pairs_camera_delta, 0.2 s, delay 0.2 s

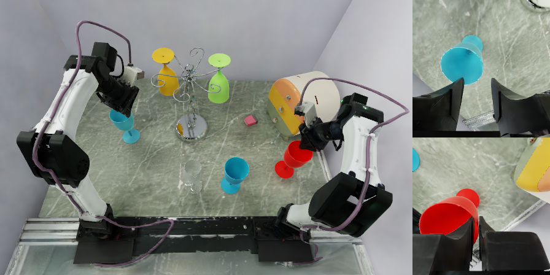R 338 24 777, -42 12 90, 67 -63 40, 5. L -298 -99 798, 13 21 97, 86 46 -21, 45. Camera 854, 4 -52 -86

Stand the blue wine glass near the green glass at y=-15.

R: position x=+1 y=+1 z=+2 rotation rx=-0.9 ry=-0.2 rz=+0.2 grip=-5 | L: position x=+2 y=+3 z=+0 rotation rx=-0.8 ry=+0.9 rz=-0.1 grip=-1
